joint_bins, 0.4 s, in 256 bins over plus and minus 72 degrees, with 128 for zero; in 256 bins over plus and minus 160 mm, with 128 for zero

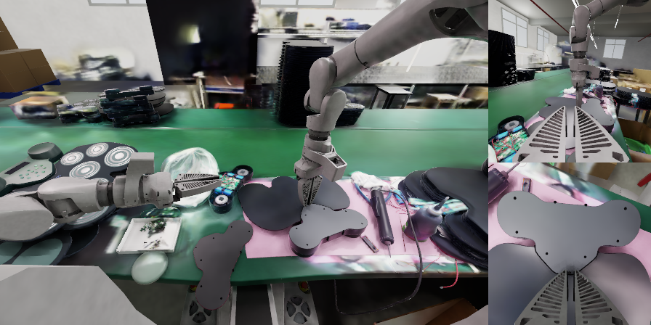R joints 34 -13 -153 -76 -34 58 2, 229 -186 58, -9 -3 -100, -43 90 2, 10. L joints -15 88 148 -109 -69 -35 -40, 179 106 194, 34 -93 -14, -93 -36 10, 13. Base. Camera -234 26 558, 81 0 -59, 0 -100 1

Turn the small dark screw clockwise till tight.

127 128 128 128 128 127 128 26 128 128 128 128 128 128 128 30 128 128 128
